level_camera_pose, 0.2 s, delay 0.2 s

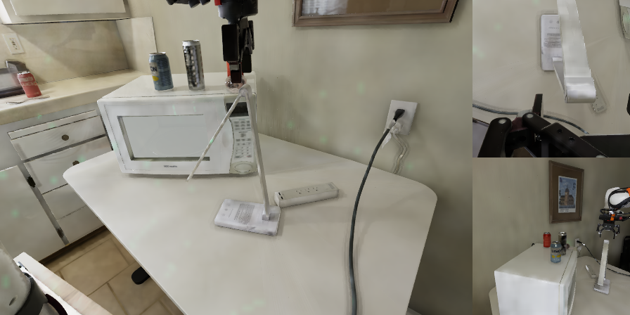R 7 112 535, 2 100 1, 27 -2 96, 88. Camera 519, -3 50 87, 100 5 0
R502528384502600501527498596088

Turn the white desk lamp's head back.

R501513384501600500527500596088
